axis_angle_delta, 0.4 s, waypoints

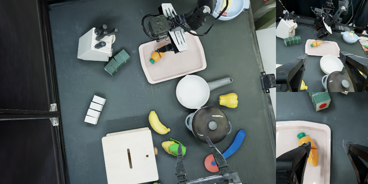R 61 -192 59, 61 7 -79, 19 -98 6, 60. L 26 137 223, 7 -98 -17, -97 -10 21, 60. Camera 152 42 776, -2 -10 -99, -99 15 0

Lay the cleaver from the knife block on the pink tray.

right position: -0.3 -0.7 0.6; rotation: 0.95 0.05 0.32 0.5
left position: 1.7 -2.2 0.3; rotation: -0.15 -0.92 -0.37 4.5
